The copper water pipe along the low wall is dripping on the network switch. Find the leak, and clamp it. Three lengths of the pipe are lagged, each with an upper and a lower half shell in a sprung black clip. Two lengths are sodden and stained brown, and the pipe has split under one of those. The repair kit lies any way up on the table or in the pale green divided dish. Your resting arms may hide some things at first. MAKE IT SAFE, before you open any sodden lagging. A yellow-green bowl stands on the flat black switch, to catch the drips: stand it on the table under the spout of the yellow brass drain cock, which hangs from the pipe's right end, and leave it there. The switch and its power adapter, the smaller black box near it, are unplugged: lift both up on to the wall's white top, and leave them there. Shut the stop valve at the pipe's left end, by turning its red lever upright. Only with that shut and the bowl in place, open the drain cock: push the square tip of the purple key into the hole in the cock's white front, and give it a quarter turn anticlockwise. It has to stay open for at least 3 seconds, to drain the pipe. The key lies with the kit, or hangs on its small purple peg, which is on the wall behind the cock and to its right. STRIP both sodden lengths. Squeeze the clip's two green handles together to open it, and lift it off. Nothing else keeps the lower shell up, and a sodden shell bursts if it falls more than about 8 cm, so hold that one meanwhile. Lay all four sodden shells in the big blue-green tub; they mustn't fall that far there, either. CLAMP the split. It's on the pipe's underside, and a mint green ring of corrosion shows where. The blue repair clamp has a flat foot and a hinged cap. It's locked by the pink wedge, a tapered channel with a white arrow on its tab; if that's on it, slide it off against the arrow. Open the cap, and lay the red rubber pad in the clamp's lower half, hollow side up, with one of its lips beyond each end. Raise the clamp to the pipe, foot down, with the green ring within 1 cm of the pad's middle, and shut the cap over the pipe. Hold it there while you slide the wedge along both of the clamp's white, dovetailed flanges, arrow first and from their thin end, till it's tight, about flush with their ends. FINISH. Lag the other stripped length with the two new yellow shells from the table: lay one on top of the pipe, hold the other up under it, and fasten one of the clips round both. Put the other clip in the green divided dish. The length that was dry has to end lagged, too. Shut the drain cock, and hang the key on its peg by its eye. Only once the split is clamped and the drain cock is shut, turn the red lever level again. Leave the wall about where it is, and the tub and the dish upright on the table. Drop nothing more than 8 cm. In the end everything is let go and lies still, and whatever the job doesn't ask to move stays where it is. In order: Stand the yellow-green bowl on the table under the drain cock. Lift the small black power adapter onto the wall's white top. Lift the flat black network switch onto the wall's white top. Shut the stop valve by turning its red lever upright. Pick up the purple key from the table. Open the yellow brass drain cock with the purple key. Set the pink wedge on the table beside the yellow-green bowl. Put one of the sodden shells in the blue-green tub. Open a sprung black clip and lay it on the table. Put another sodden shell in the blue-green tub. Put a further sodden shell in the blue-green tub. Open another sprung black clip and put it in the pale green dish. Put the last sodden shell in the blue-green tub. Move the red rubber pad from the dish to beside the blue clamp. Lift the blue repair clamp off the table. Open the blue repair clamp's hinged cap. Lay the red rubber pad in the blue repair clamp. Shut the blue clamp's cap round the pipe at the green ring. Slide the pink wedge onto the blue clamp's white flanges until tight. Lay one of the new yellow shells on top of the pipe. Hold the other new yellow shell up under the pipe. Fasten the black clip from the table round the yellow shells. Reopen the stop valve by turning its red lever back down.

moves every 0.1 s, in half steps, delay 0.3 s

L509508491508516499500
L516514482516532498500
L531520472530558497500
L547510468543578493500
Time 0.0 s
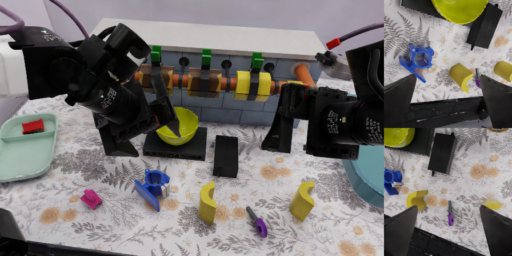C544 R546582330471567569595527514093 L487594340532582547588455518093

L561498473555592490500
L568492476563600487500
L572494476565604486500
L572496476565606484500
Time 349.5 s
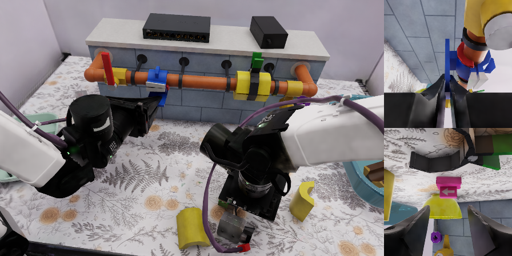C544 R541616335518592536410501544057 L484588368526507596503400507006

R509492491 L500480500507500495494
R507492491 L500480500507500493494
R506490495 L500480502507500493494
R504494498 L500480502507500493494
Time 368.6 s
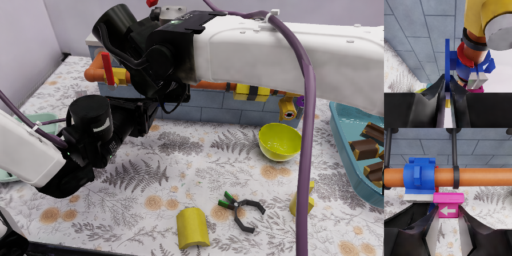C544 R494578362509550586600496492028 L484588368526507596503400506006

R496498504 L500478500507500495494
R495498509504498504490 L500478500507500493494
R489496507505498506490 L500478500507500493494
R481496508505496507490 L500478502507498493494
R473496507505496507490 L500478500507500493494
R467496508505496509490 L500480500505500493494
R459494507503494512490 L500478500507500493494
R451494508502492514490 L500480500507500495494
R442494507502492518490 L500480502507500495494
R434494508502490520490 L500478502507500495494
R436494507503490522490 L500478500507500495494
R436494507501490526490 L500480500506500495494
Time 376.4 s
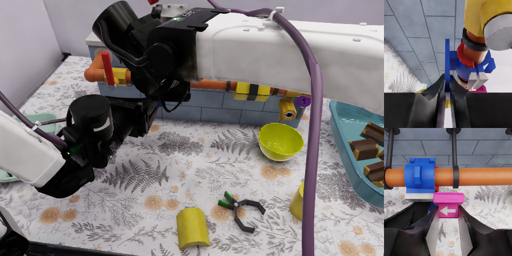C544 R494577362508550586600498492028 L484588368526507596503400507006

L502480500507500493494
L500480502507500493494
L498480502507500493494
R498504500 L500480502507500493494
R498504500 L502480500507500493494
R498506498 L502480500507500493494
R500508498 L500480500507500493494
R500508498 L500480502507500493494
R500508498 L500480502507500493494
R500506496 L502480500507500493494
R500506496 L502480500507500493494
R500506496 L500480500507500493494
R500504496 L500480502507500493494
R502500496 L500480500507502493494
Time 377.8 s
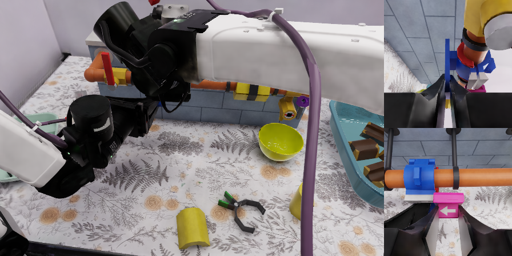C544 R494577363508550586600498492028 L484588368525507596503400506006

R502500496 L502480500507502493494
R507500495 L502480500507502493494
R511500495501502494490 L502480500507502493494
R512498497501502494490 L500480500507502495494
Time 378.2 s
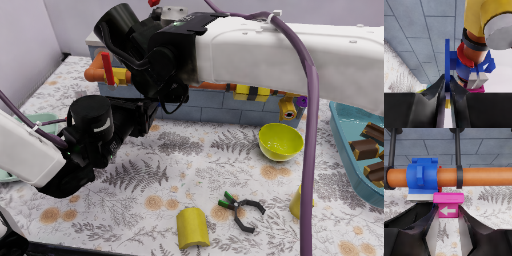C544 R493578363506550586600500493028 L484588368525507597503400506006

R512498497501502494490 L502480500507502495494
R512496499 L502480500507502493494
R512496499 L502480500507502493494
R514496498 L500480500507502493494
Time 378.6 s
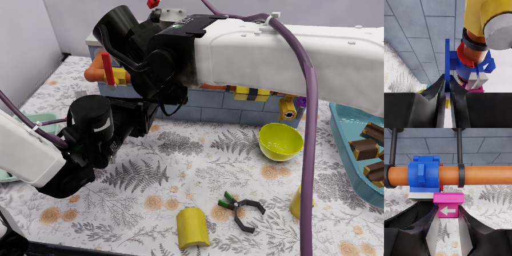C544 R492578362506550586600500493028 L484588368525507597503400506006

R516494498 L502480500507502493494
R516494498 L502480500507502493494
R514492496 L500480500507502493494
R512494497 L500480500507502495494
